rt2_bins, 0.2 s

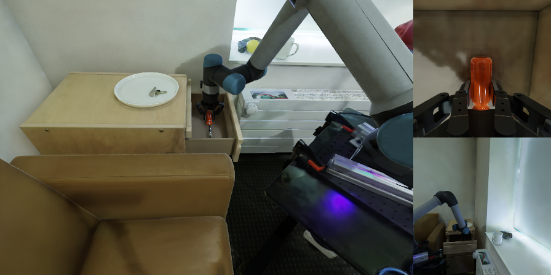R 634 72 -109, -1 -1 -100, -66 -75 1, 28. Camera 110 630 516, 49 -51 -71, -69 -72 5

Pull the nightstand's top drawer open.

0 128 128 127 128 128 128 255
